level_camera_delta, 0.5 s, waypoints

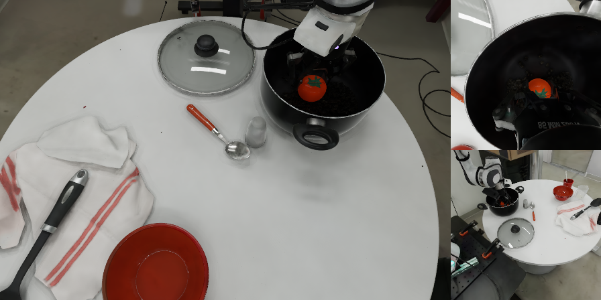R 191 516 424, 0 100 1, 100 0 7, 53. Camera 549, 0 89 45, 100 0 0

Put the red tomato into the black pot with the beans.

R500503497499501500460
